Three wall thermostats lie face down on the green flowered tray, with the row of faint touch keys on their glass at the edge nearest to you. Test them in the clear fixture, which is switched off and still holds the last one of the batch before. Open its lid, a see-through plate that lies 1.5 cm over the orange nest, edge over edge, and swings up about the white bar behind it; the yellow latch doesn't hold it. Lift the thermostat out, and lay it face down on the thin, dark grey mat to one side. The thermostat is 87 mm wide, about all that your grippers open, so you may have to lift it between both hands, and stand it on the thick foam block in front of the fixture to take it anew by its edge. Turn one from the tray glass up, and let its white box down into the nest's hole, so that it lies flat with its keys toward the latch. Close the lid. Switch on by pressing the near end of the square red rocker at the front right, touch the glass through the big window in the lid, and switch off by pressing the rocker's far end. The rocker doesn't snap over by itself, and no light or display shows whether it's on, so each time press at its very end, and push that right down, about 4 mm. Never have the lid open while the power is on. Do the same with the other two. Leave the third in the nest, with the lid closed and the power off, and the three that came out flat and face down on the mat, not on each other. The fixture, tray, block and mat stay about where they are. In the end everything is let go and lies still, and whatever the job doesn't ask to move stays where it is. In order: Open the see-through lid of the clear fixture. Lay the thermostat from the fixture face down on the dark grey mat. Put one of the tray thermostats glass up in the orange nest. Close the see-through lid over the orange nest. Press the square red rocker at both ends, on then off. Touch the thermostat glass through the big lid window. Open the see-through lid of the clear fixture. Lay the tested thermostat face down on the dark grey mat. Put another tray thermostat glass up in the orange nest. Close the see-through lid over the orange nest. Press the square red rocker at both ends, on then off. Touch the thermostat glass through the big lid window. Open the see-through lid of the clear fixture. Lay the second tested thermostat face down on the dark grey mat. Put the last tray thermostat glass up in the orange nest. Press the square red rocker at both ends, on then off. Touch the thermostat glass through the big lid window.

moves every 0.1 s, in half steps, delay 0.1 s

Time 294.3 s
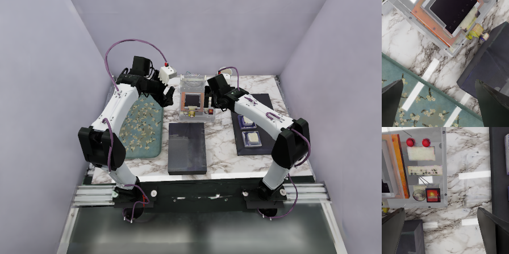C561 R531669385502571571600501496087 L470655383562565544559499419088

R500504500
R499504501
R499504501
R500504500
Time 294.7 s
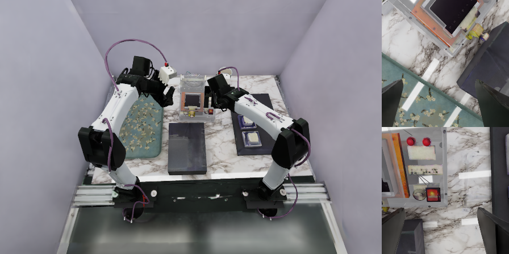C561 R531669384502571571600501497087 L470655383562565544559499419088

R500504500
R500504500
R500504500
R500504500
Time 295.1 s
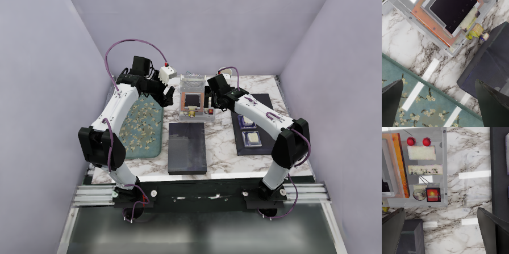C561 R531669384502571571600501497087 L470655383562565544559499419088

R500504500
hold
R500504500
hold
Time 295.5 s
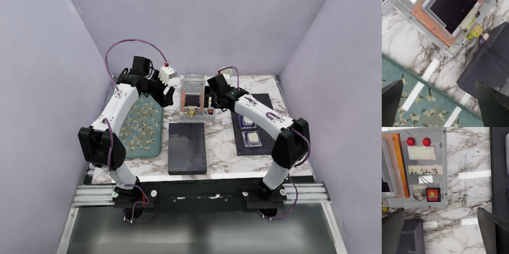C561 R531669384502571571600501497087 L470655383562565544559499419088

hold
hold
hold
hold
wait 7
done
